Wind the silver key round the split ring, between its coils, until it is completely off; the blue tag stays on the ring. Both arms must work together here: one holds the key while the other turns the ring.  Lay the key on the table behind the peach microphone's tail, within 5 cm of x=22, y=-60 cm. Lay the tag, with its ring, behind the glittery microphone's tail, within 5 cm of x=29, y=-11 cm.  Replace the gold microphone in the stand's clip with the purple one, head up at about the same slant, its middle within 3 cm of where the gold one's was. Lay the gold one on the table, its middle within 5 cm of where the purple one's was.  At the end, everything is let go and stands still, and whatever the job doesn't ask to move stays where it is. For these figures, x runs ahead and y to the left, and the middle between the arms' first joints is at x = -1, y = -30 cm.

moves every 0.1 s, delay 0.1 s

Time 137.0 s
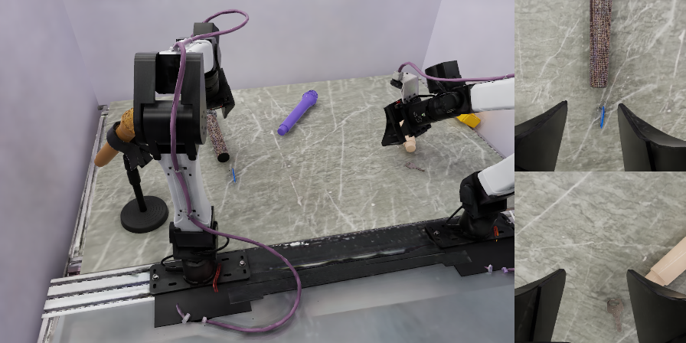C541 R587652466453565559578501562067 L469633463491580559594488531055

R472474547509523504500 L473464506508483496500
R471475546510523504500 L471462502508482496500
R470476546510524504500 L470459498509482495500
R470477543510523505500 L471458496510483496500
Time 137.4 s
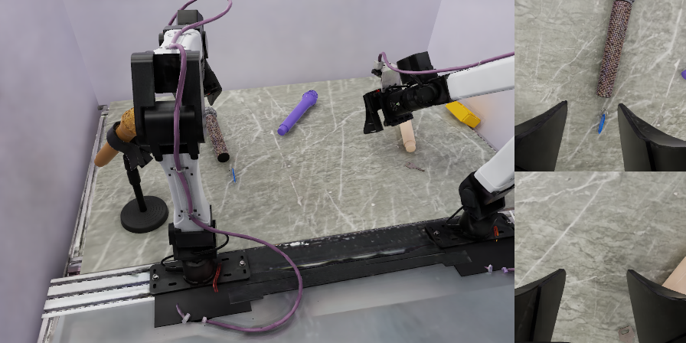C541 R578650476463565567587498550067 L460625464484578560587482546055

R470482543509523505500 L470457492510483496500
R470485543509523505500 L470458488510483496500
R470487541509522505500 L471461488509483497500
R468490539509522505500 L472462484509483497500
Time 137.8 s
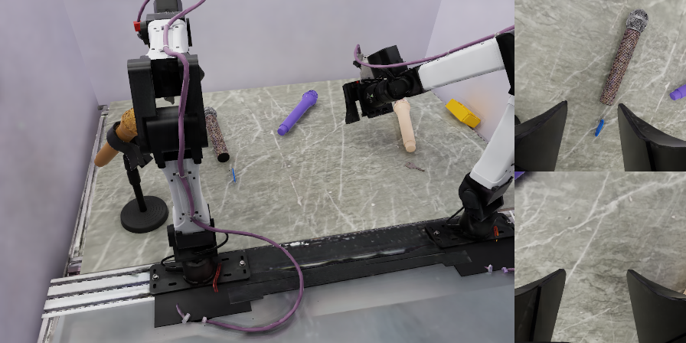C541 R568650486475564573593496536067 L450616462477574563577475559055

R469491538509522505500 L473463481509483497500
R470490537509521505500 L473464480509483497500
R470493536509521505500 L473464476509482497500
R471496534508522504500 L474465474509482497500
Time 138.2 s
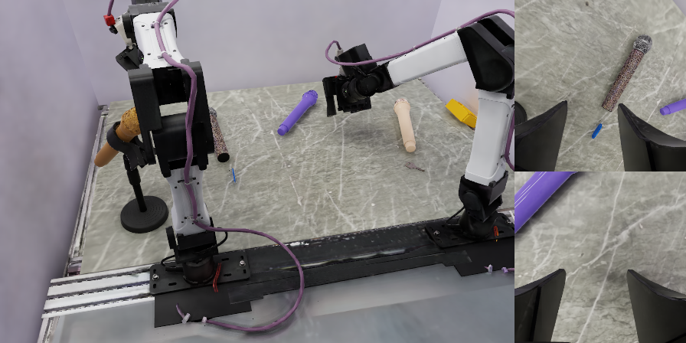C541 R557651496485561578597495522067 L441608456468571563565468569055

R472497532507521503500 L476468474508483497500
R471499531506521502500 L477469471508483497500
R473499529506521502500 L479471469508483497500
R474499527505521502500 L481473469507484497500
